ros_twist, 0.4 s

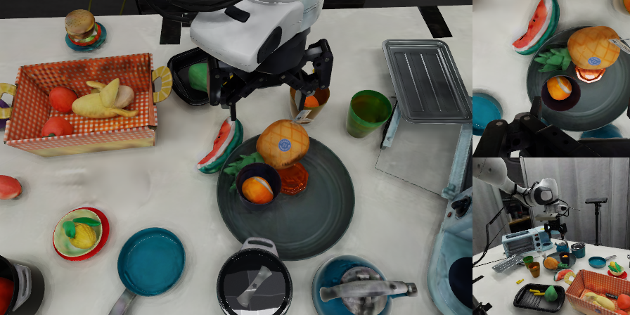R 685 -4 225, 1 3 -100, -16 99 2, 88. Camera 954 -43 617, -45 0 -89, 0 100 -1

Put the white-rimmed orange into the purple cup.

twist: {linear: {x: -0.001, y: -0.001, z: 0.001}, angular: {x: -0.01, y: 0.00, z: 0.00}}
gripper: {position: 0.088}
